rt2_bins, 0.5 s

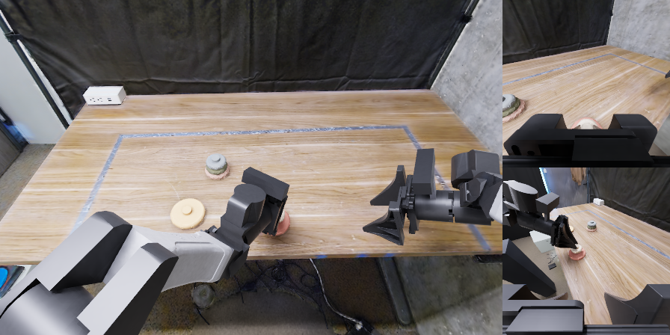R 327 -223 121, 44 76 -48, 87 -50 0, 74. L 389 -14 63, 77 -52 -38, -56 -83 0, 22. Camera 15 49 626, 68 -2 -73, -4 -100 -1

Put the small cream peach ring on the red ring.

0 128 128 128 128 128 128 0 128 128 115 133 133 129 255
